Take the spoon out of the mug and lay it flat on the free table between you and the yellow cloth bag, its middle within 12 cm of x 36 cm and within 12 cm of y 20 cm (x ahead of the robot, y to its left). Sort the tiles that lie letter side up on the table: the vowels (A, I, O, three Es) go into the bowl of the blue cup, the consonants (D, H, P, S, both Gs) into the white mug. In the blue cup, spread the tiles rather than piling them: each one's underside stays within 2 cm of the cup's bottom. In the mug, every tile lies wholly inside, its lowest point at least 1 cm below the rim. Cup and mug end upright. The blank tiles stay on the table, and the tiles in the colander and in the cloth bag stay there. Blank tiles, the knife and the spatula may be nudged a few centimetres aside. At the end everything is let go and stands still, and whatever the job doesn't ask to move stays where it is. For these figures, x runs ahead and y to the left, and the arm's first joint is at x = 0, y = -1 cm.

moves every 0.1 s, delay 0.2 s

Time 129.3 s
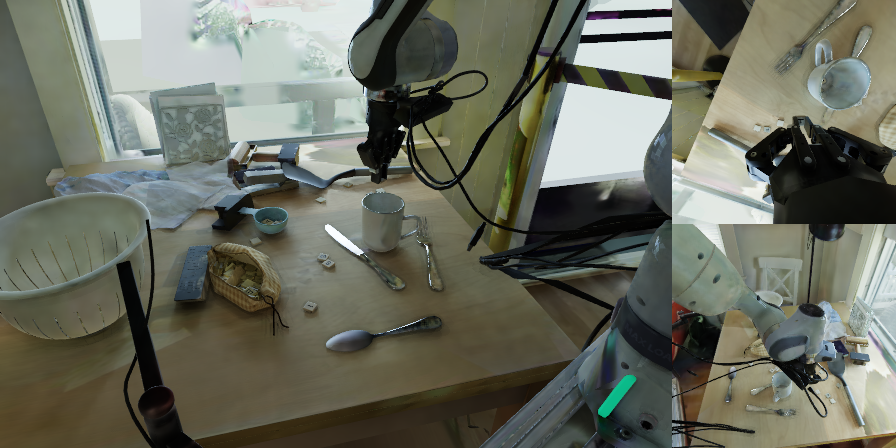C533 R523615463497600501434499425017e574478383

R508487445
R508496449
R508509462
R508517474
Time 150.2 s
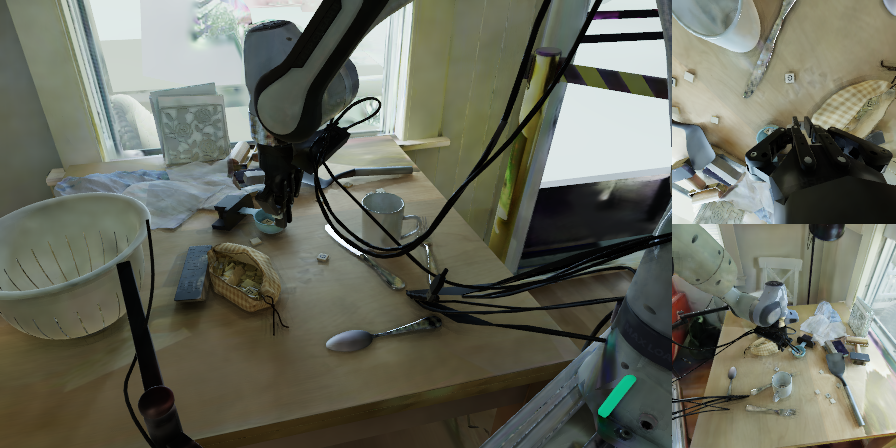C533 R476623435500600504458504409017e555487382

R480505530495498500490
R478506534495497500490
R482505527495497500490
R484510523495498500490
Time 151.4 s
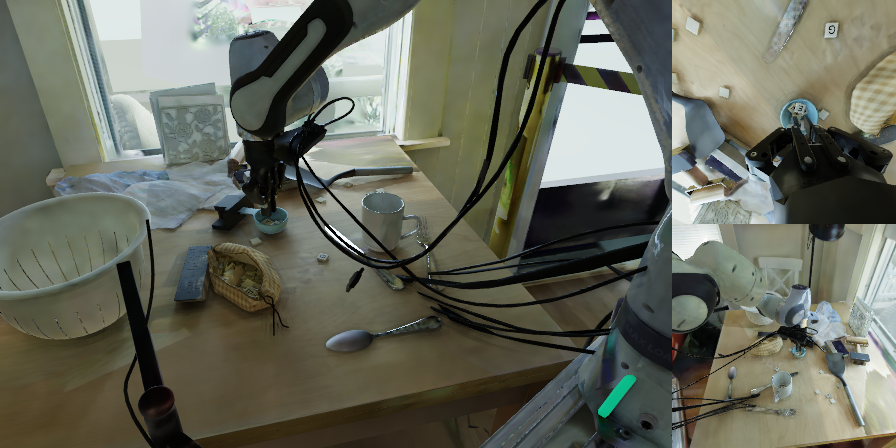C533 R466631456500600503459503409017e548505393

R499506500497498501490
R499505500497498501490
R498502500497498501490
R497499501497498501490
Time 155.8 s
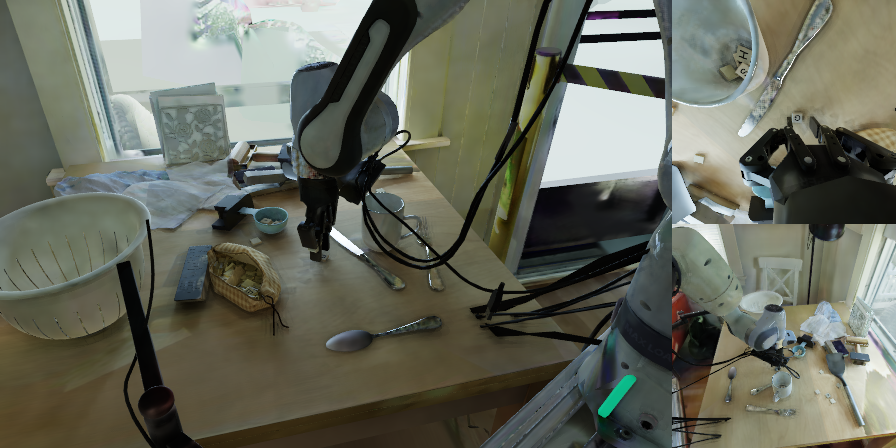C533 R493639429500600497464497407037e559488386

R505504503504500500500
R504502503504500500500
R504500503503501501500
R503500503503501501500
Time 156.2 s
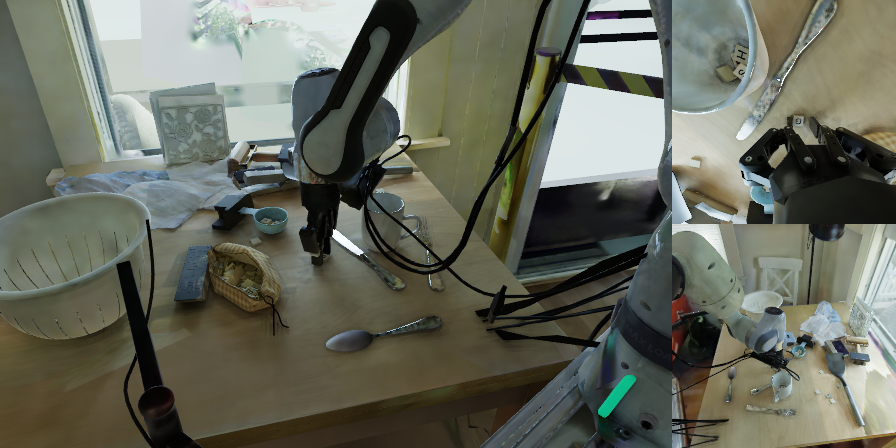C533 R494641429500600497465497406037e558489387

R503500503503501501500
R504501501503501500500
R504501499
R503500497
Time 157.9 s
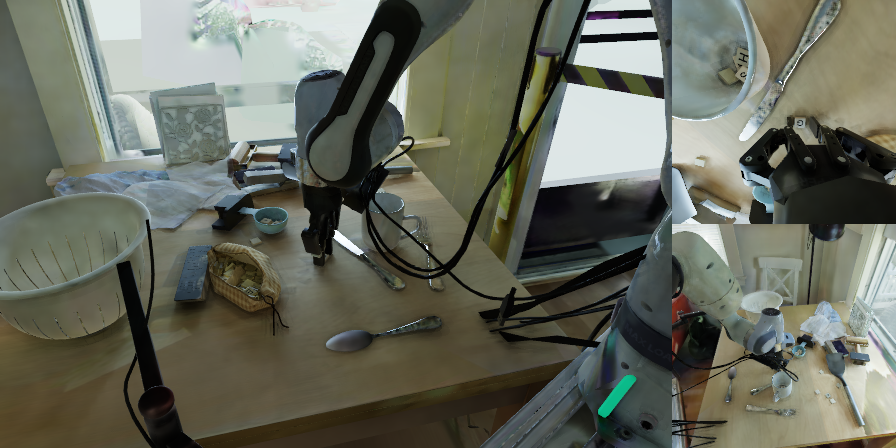C533 R495641430500600500464500407035e558489386

R500500500500500500477
R500501500500500500483
R500501500500500500482
R500488500500499500483
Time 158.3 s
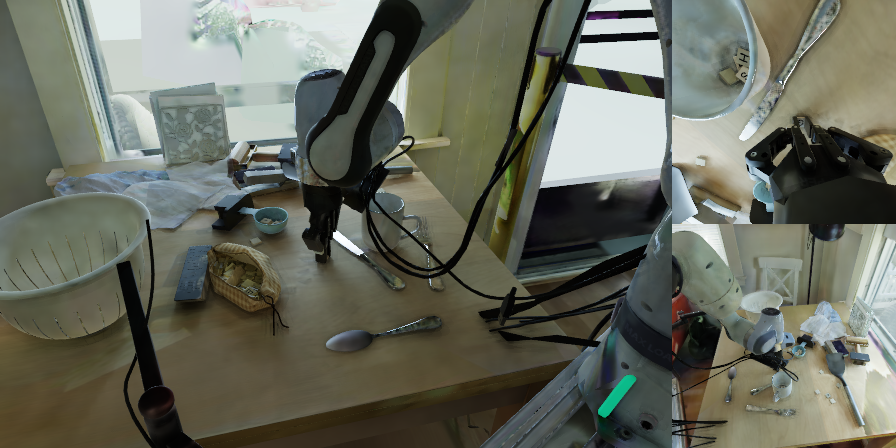C533 R495641430500600500464500407017e558488386

R500476501
R505456502500494500490
R510439503499488500490
R521430506499484500490
R532429510498482500490
R545438513498480500490
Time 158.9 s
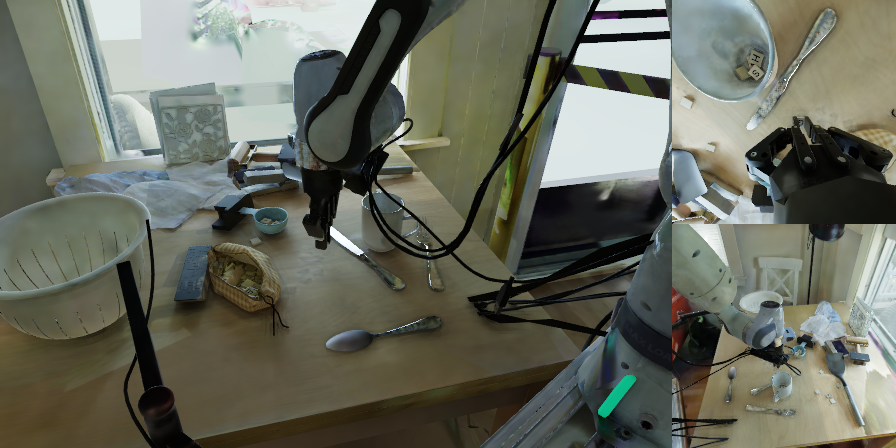C533 R495631431500600502470502405017e562483383

R554447515498480500490
R555464514498481500490
R552477513498483501490
R541486509498486501490
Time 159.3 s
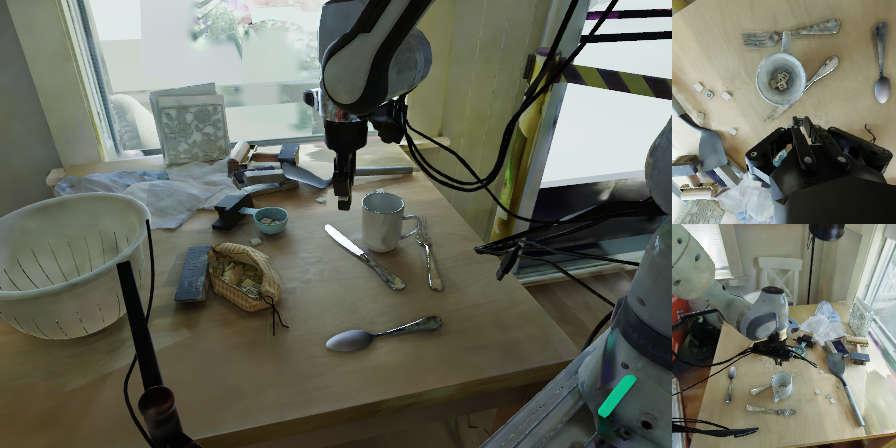C533 R508614437501600502487502401017e573474375

R532499507498487501490
R525508506498488501490
R515518504499490502490
R506524505499493503490
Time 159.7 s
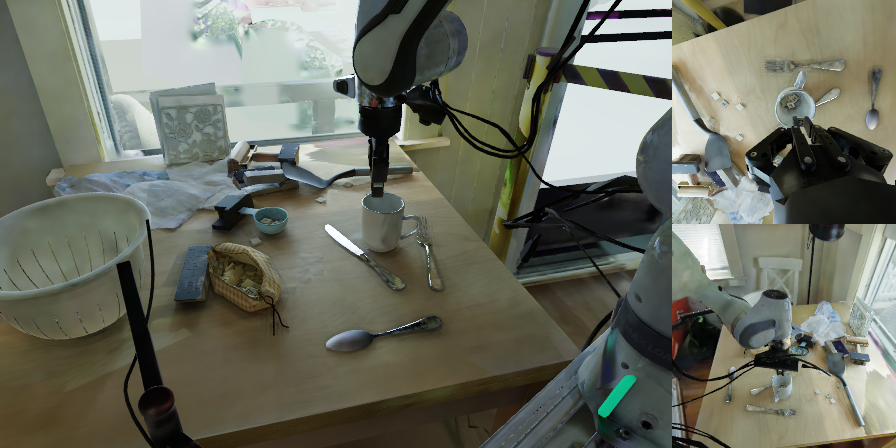C533 R522611440502600501500501400017e579470371

R500526505500495503490
R497525506500496502490
R496522508500496502490
R496519509500497502490
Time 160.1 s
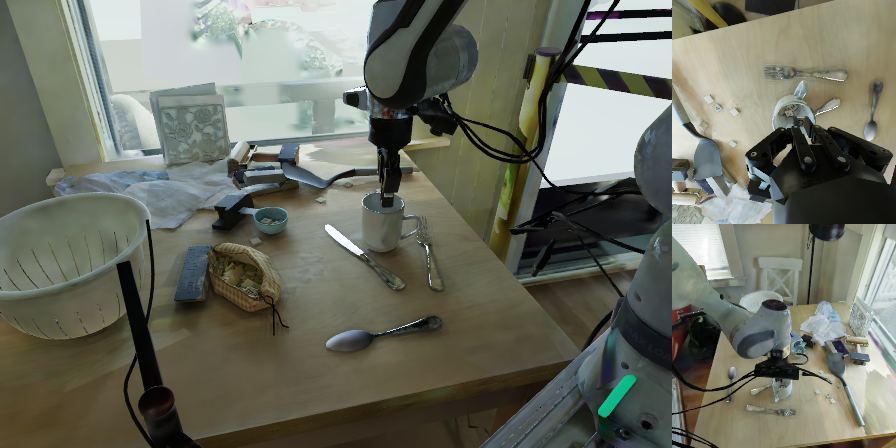C533 R525616439501600500505499400017e580471373

R496516509501497502490
R495514510501497502490
R495513509501498502490
R495513509
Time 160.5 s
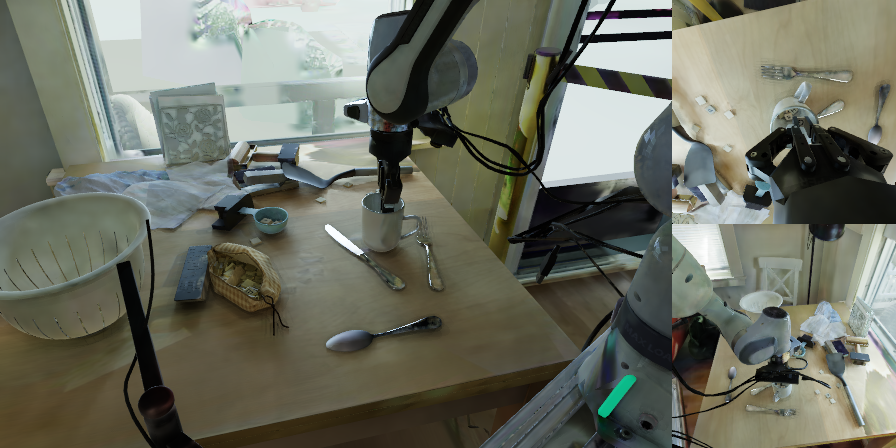C533 R526621439501600499506499400017e578473377

R495512509
R494510509
R494507509
R493505509
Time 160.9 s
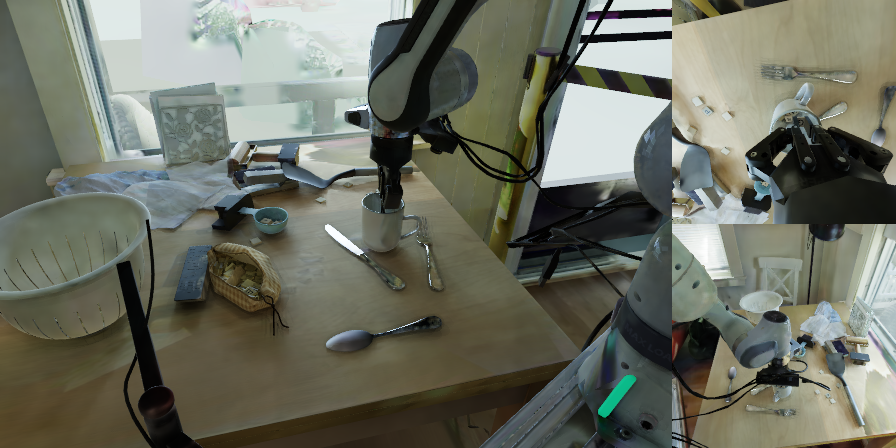C533 R526624439501600499507499400017e578474379

R493503509
R493503509
R493503509
R494503508
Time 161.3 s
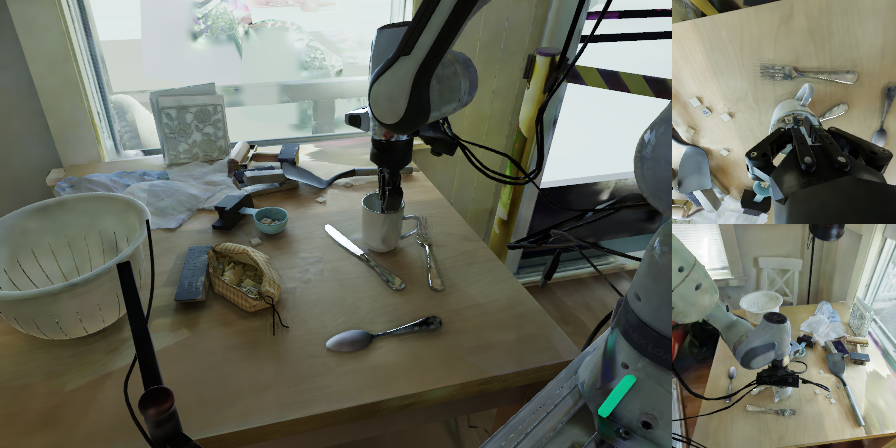C533 R526625439501600499507499400017e578475379

R496502507
R497502505
R499501503
hold
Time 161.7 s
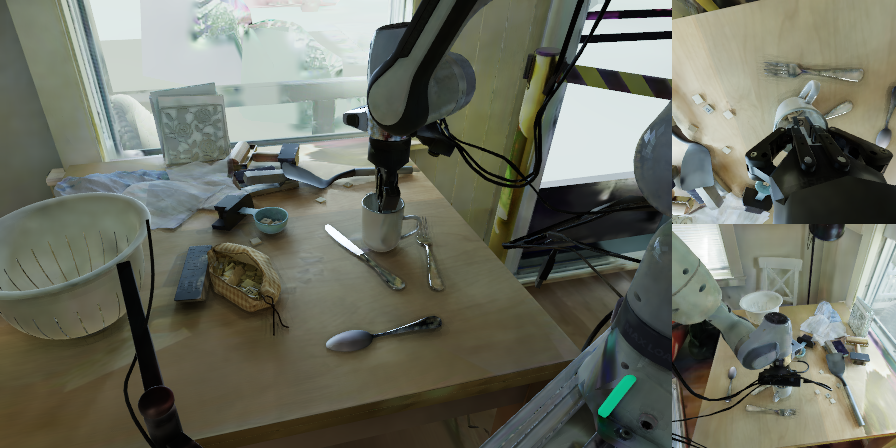C533 R525625440500600500507500400017e577476380

hold
hold
hold
hold
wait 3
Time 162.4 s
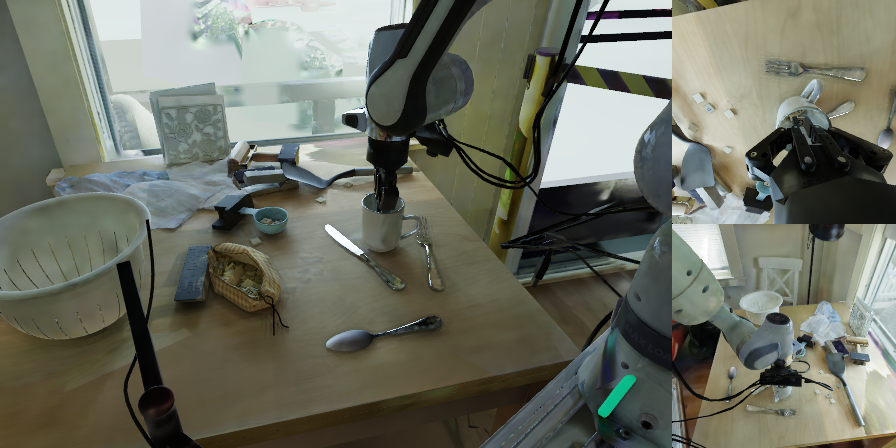C533 R524626441500600500508500400017e577476381

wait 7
R500498499500500500514
R500498499500500500512
R500485499500500500512
R500472498
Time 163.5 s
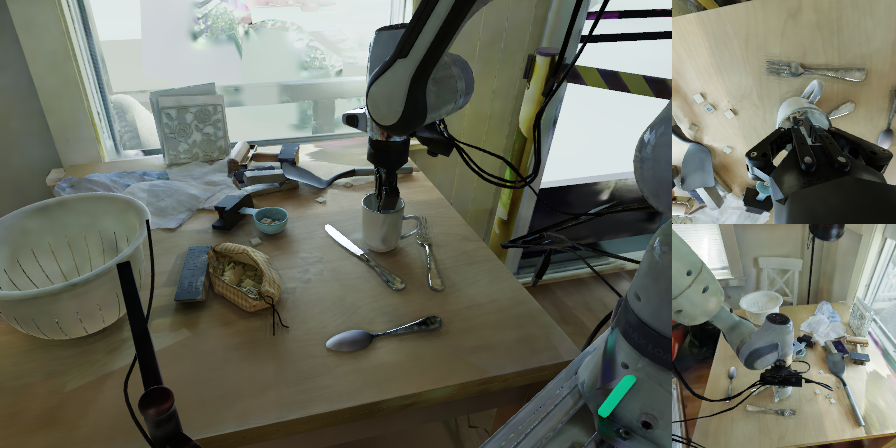C533 R525626441500600500508500400021e577476381

R500460498
R501452495
R501458504498498499508
R500467512498496499508
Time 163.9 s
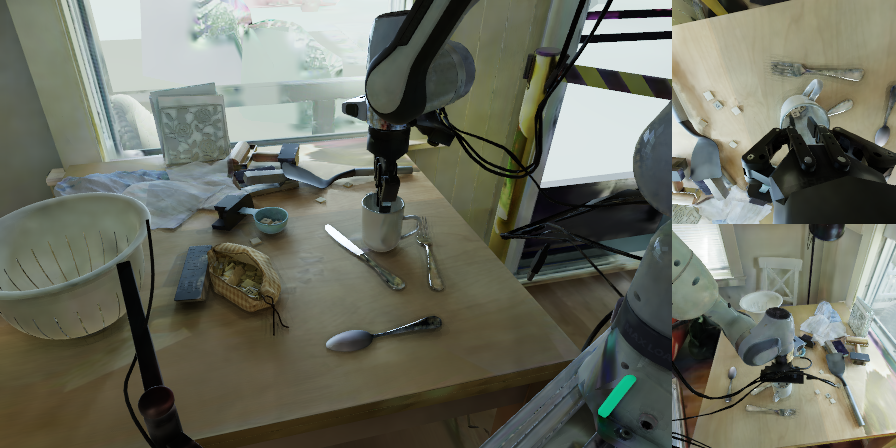C533 R524619443499600501508501400029e579474378

R498483526498493499505
R495496536497490500500
R493505542497489500500
R491515547497488500500
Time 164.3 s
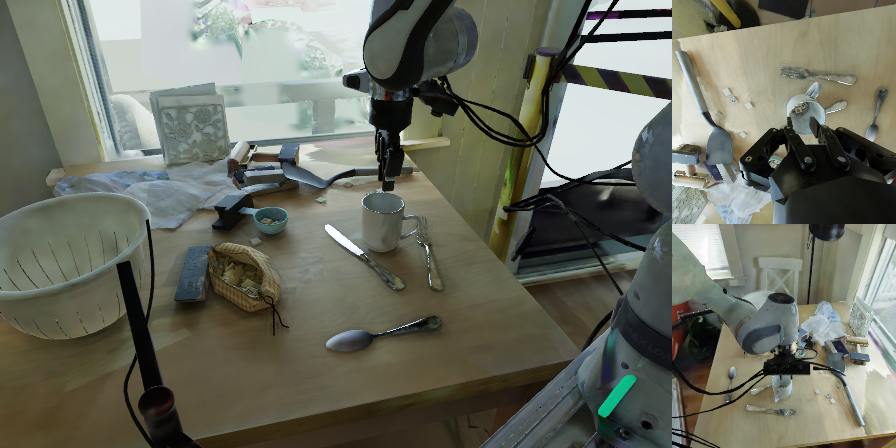C533 R525609448500600503514503401037e581471373

R490521549497487499500
R490525551497486499500
R491521539497490499500
R491523539497490499500
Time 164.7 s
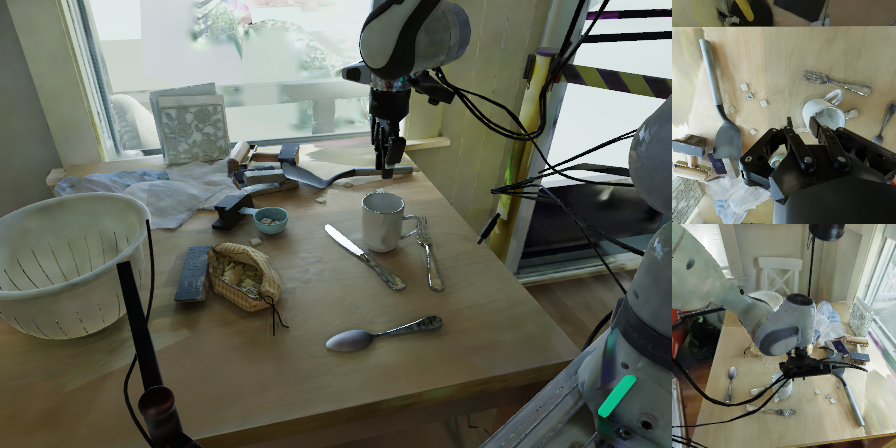C533 R525610460499600503526503404037e580475380

R491525540497489498500
R491527544498488498500
R492523536498491499500
R492528536498490499500
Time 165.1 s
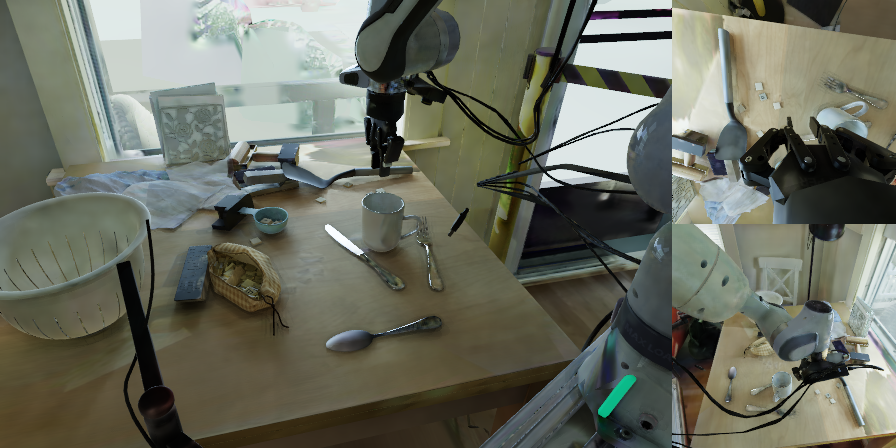C533 R524614471499600502537502407037e579481389

R493531537498489499500
R492535540498487498500
R493530532498491498500
R493534527498491499500
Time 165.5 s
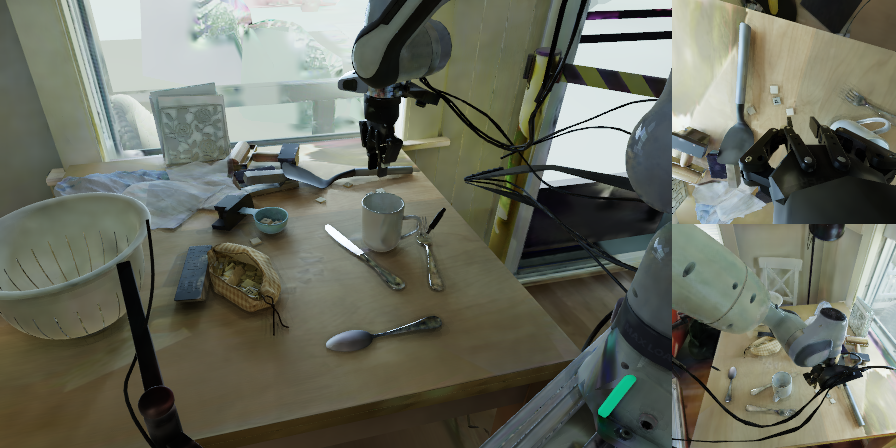C533 R524620481499600502547502412037e578488397

R493535522498491499500
R494535520498491499500
R494533518498492499500
R494526514498495499500
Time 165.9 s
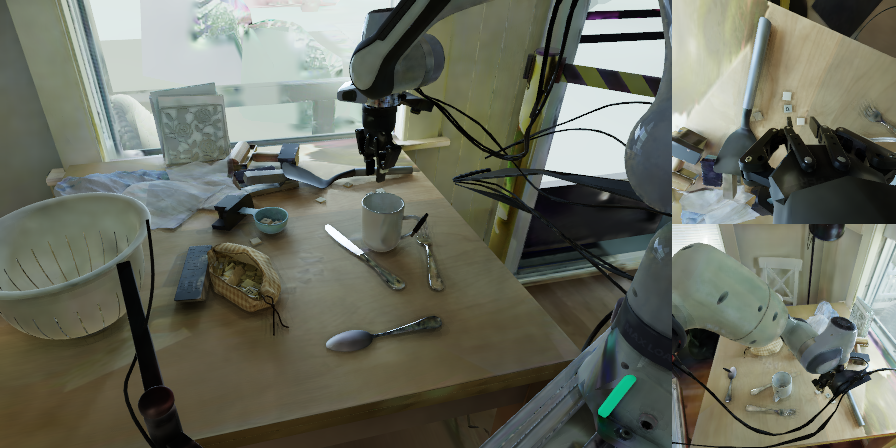C533 R524627488499600502555502417037e577496404

R494523510498496499500
R495521506499497499500
R496520504499498499500
R496519503
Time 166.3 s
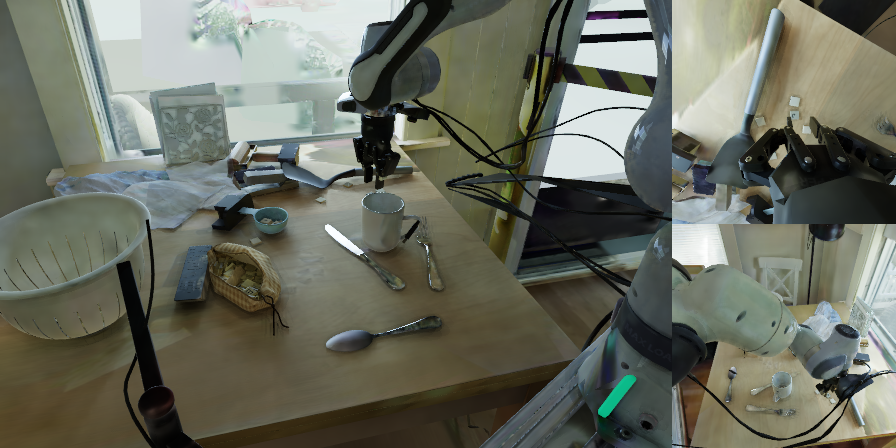C533 R523633491499600501560501420037e576501407

R495519503499498499500
R495519504
R495519504
R495517504
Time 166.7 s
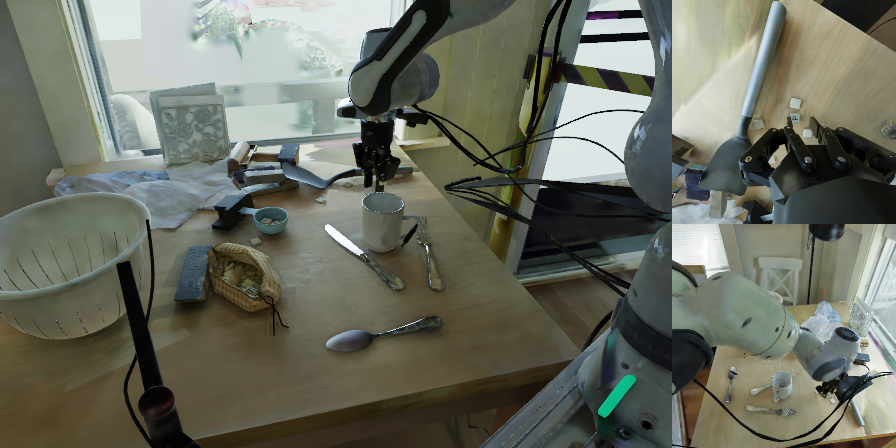C533 R524636491499600500561500421037e576503409

R495514504
R495511504
R495509504
R495509504
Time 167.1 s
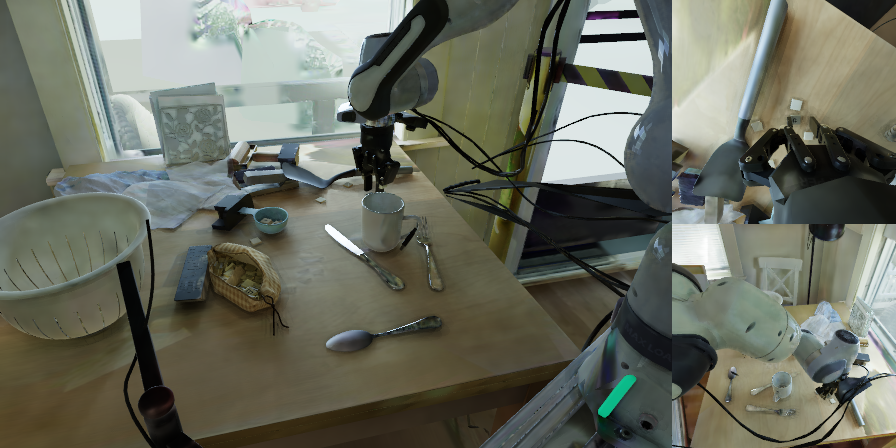C533 R524638491500600500562500421037e576505410

R495509503
R496507502
R497504501
hold
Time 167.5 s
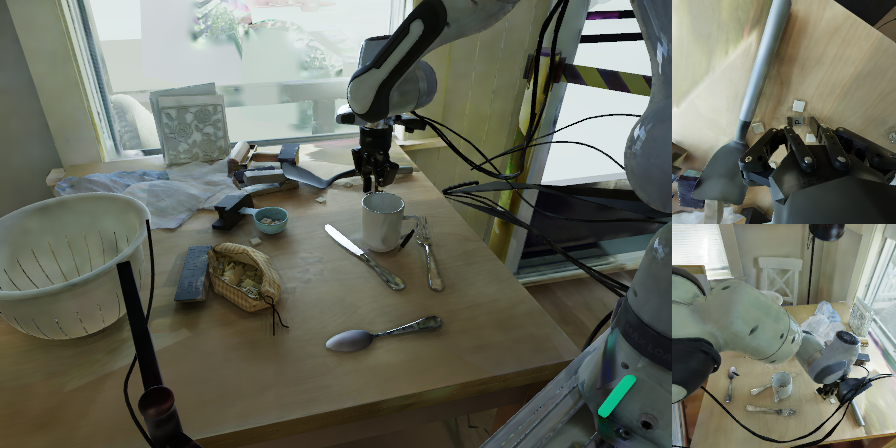C533 R523640492500600500562500421037e575506410

hold
hold
hold
hold
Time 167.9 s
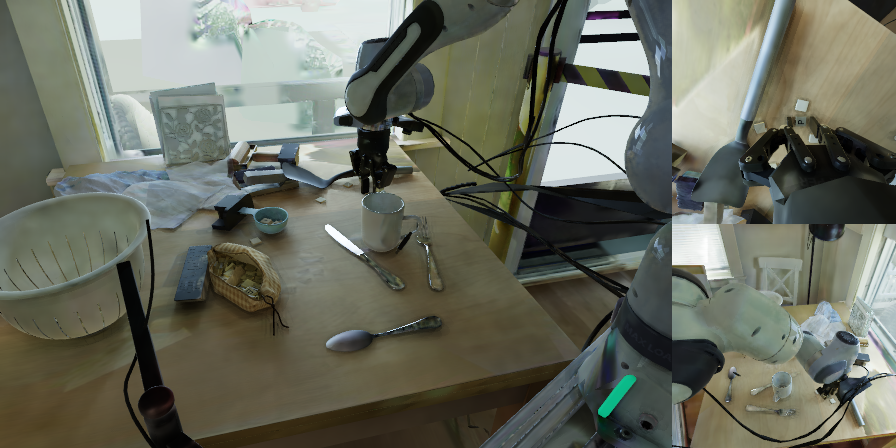C533 R522641492500600500562500422037e575508411

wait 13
R500500498500500500462
R500500498500500500462
R500501498500500500466
R500501497500500500477
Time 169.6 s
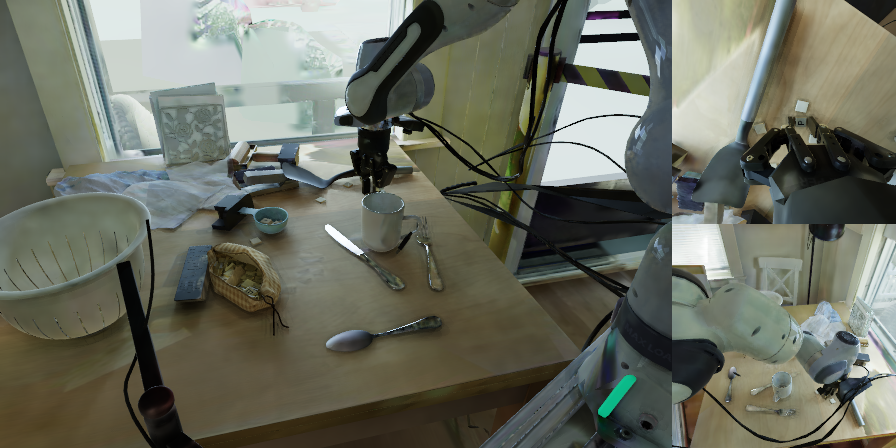C533 R522641492500600500562500422028e575508411

R500502497499500500483
R500502497499500500483
R500491497499500500483
R500480496
R501465485
R501453474
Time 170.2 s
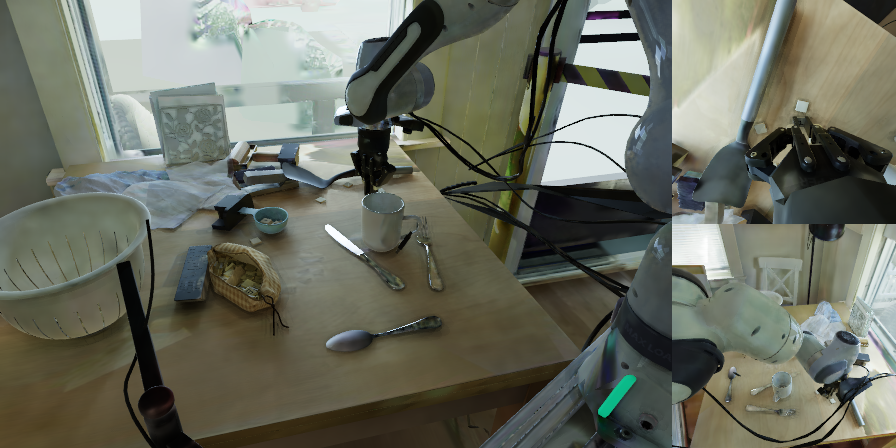C533 R522640492500600500562500422017e575507410

R502447456
R504445442
R506447432
R508450427
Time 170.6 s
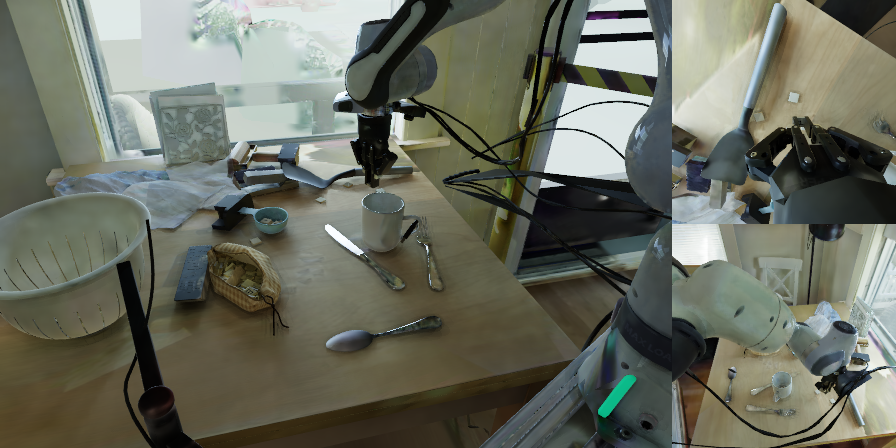C533 R522630487501600501562500422017e576498405

R509457431
R509464438
R509470445
R506479463
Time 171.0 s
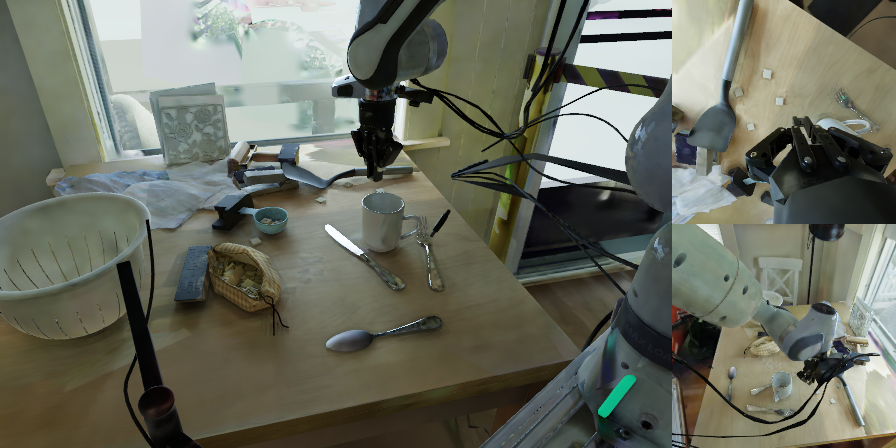C533 R522617469502600499562498422017e578483392

R505484464501500503490
R503486462501500503490
R501487458501500503490
R501494459502500503490
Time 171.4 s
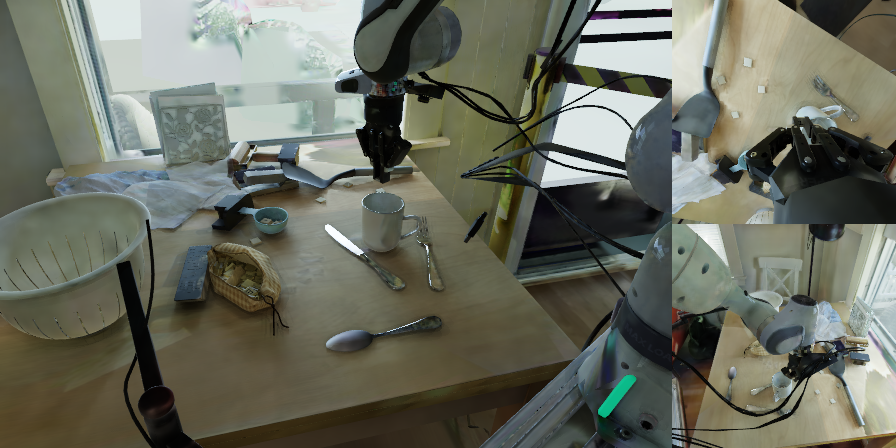C533 R524612456502600498562497422017e581475382

R501501463502500503490
R500513475502500503490
R498520486501500503490
R496523495
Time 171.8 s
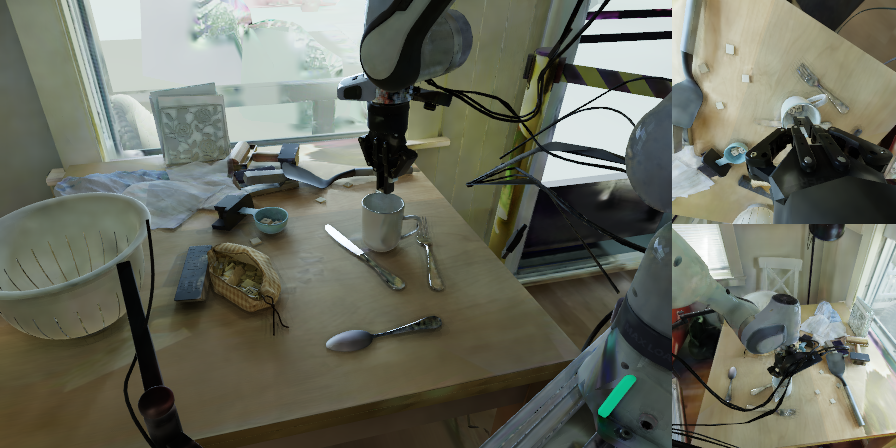C533 R525612444502600498563497422017e582472375

R493522501
R492521505
R492519506
R491516507
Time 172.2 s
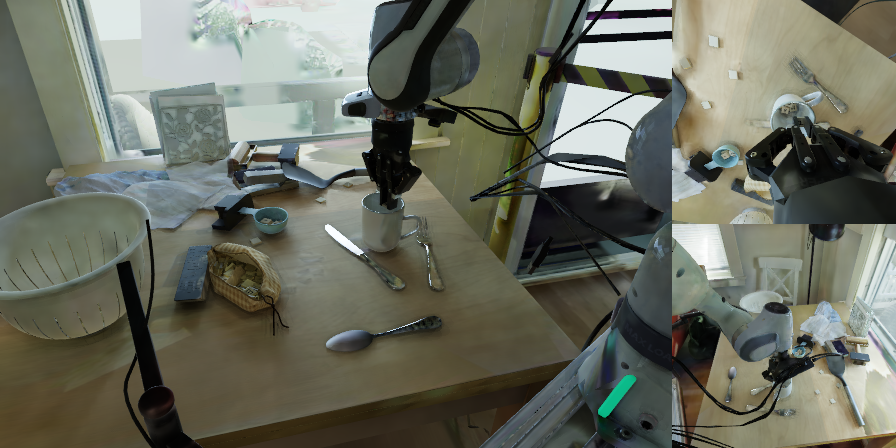C533 R527617439501600498562498422017e581472376

R491514507
R490513507
R490512507
R490512507
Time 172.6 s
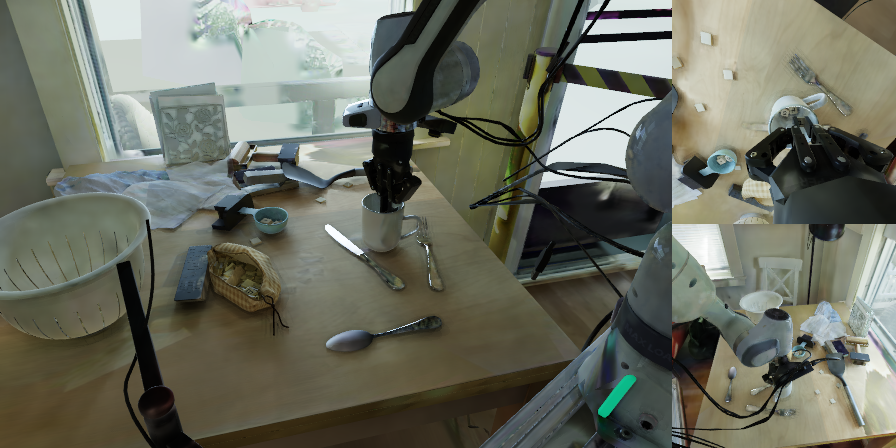C533 R527622439501600498562498421017e581474379

R490510508
R491507508
R491505508
R491503508
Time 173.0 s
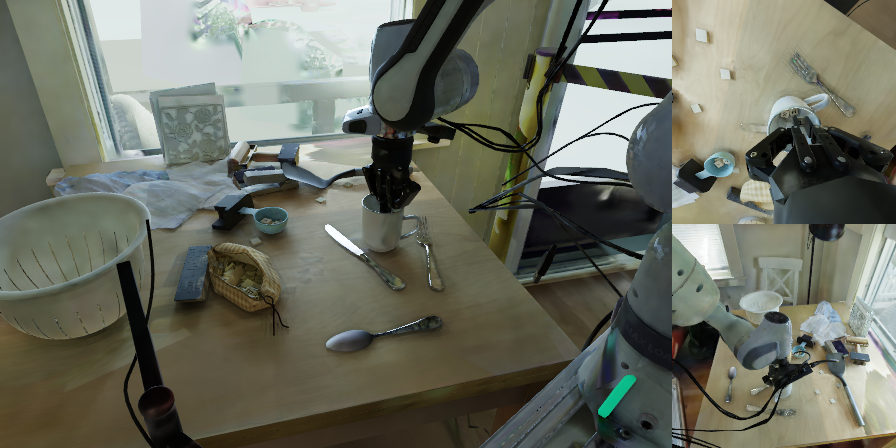C533 R527624439501600498562498421017e580475381

R491503508
R491503508
R491502508
R493502506
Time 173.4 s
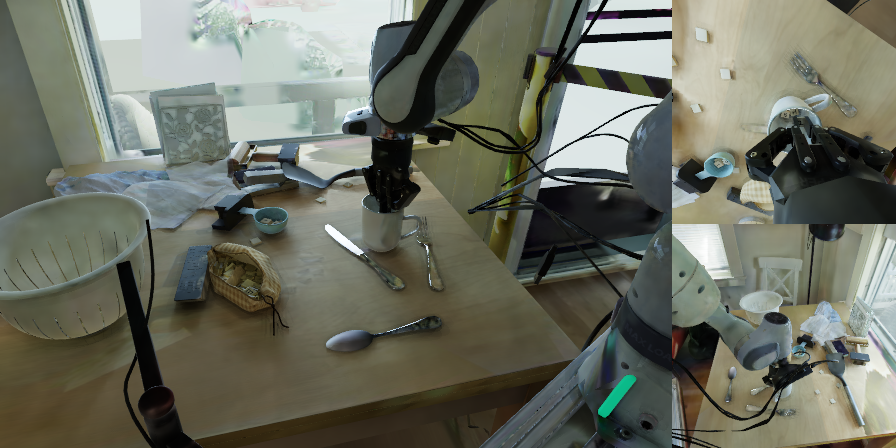C533 R526625439501600498562498422017e580475381

R495501505
R497501503
R499500501
hold
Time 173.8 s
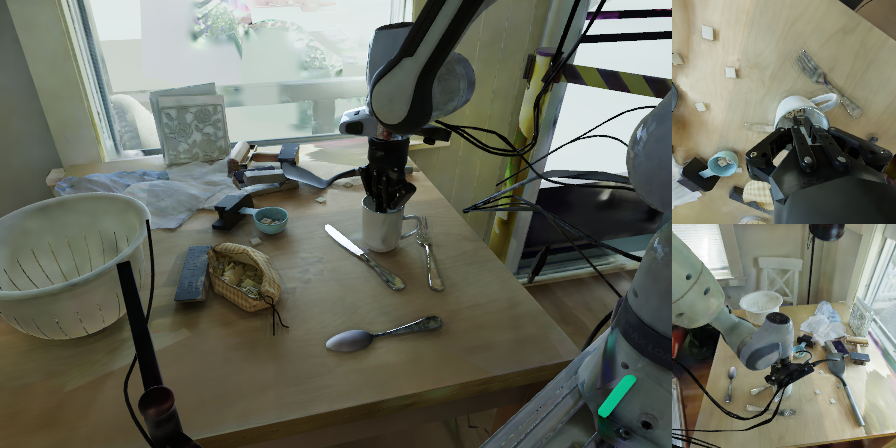C533 R525625441500600499563500422017e579476383

hold
hold
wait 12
R501499499501501500514
R501498499501501500512
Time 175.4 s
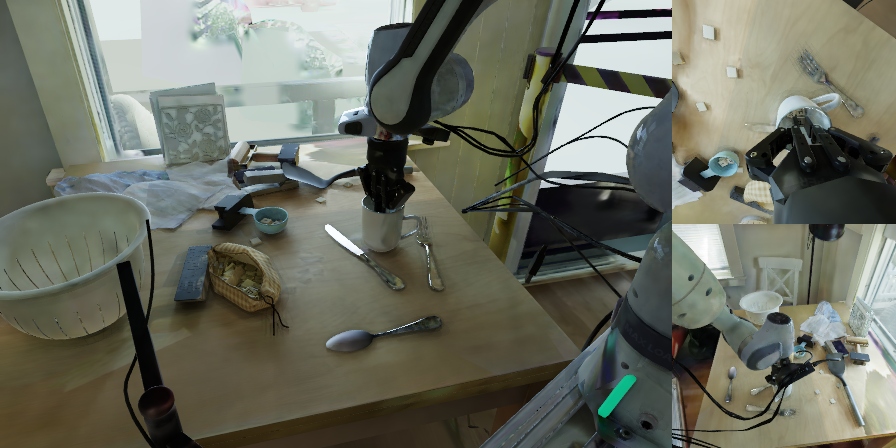C533 R524626441499600499563500422017e579476383

R501485499501500500512
R501471499
R502450498
R503434494
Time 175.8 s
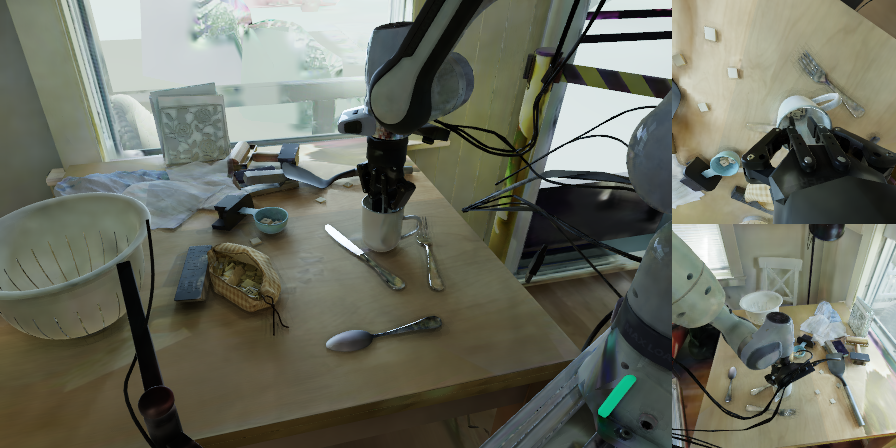C533 R524624442499600500562501422029e580476382

R510425486498499499540
R517424479498499499540
R518434480498498500540
R515445482498498500540
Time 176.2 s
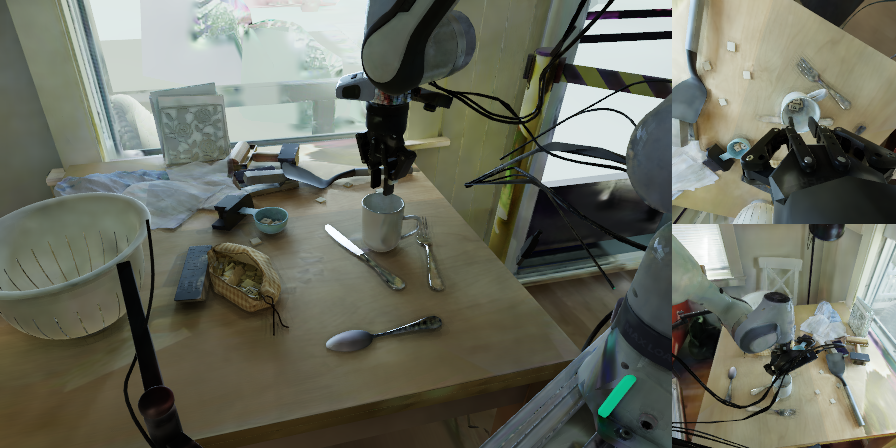C533 R524607442500600501561501421037e582470370

R511466487498498500536
R507484490497498500526
R504496492497498501517
R502502493496498501507
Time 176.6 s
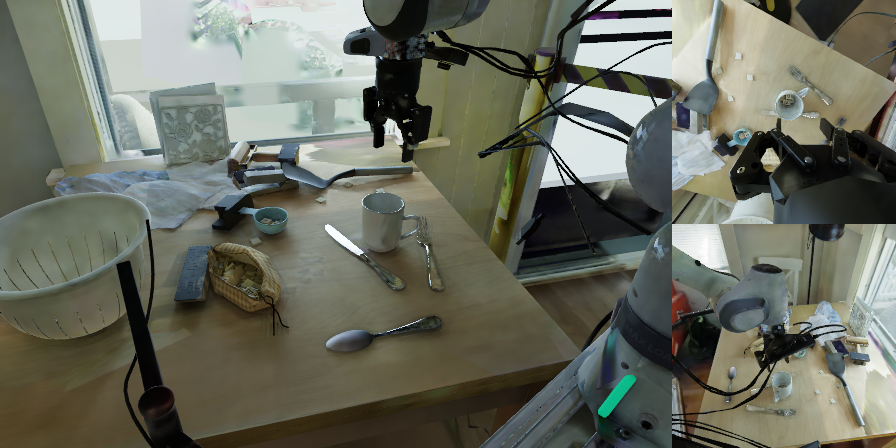C533 R527590439501600503561502421075e586465355

R501503494496498501500
R500502496497498501500
R500501497
hold
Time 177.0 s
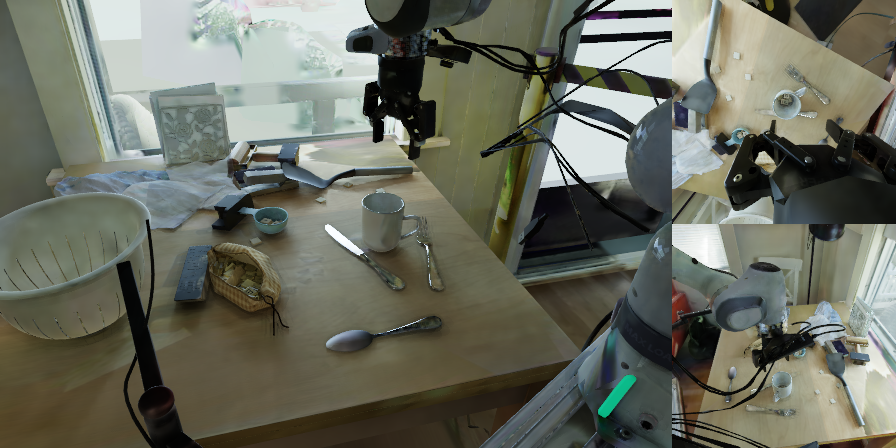C533 R528590438500600502562501421087e587464353

hold
hold
hold
hold
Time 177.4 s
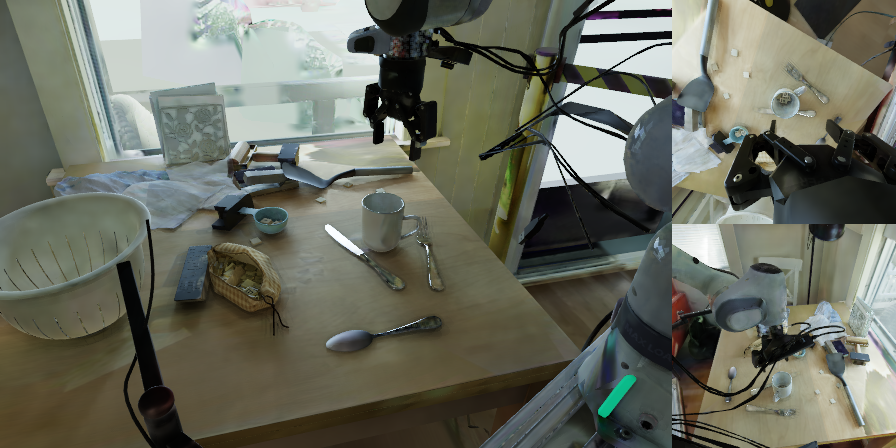C533 R528590437500600500562500422087e586464353

hold
hold
hold
hold
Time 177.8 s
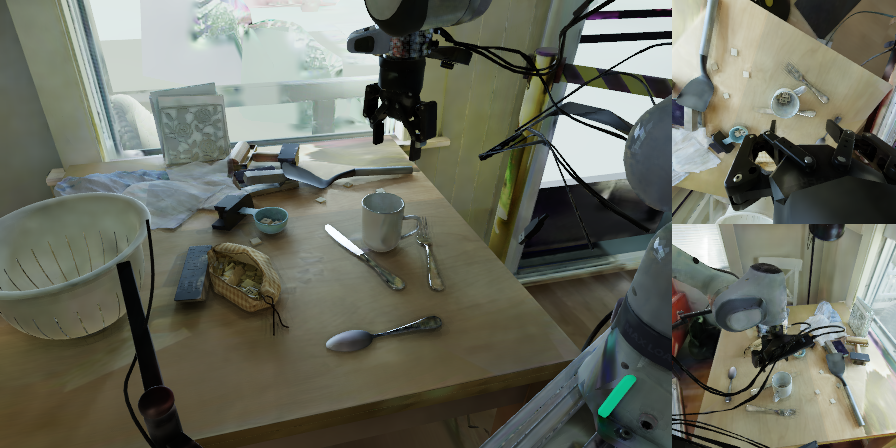C533 R528590437500600500563500422087e586464353

hold
hold
hold
hold
